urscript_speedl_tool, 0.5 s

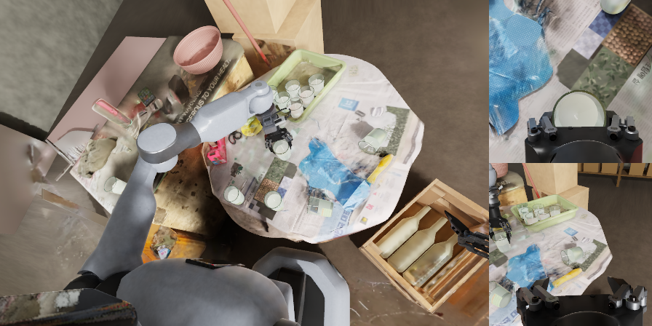R 265 561 103, -15 58 80, 98 0 18, 90. L -149 817 440, 3 98 -20, -99 0 -13, 69. Camera 868, -33 84 42, 93 37 0

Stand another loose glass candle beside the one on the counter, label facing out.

speedl(in_tool([0.000, 0.000, 0.000, 0.00, 0.00, 0.00]), a=5) # right
rq_move(0) # right
speedl(in_tool([0.005, 0.000, -0.030, 0.00, 0.01, 0.00]), a=5) # left
rq_move(122) # left
